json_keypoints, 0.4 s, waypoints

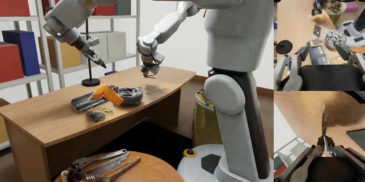R 529 -137 66, 41 -49 -77, -3 83 -55, 8. L 563 199 193, -20 -64 -74, -95 30 0, 83. Camera -213 900 448, 58 -74 -35, -79 -62 1
{"right": {"points": [480.1, -77.2, 157.7, 529.6, -148.4, 73.5, 528.9, -124.8, 57.9]}, "left": {"points": [587.0, 275.9, 281.6, 513.9, 214.9, 192.4, 611.5, 183.7, 192.7]}}

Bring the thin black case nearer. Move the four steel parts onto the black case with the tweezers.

{"right": {"points": [466.0, -150.2, 142.9, 482.7, -242.6, 67.2, 491.8, -225.9, 52.6]}, "left": {"points": [587.5, 275.8, 281.9, 513.3, 215.3, 192.6, 612.6, 183.3, 192.8]}}
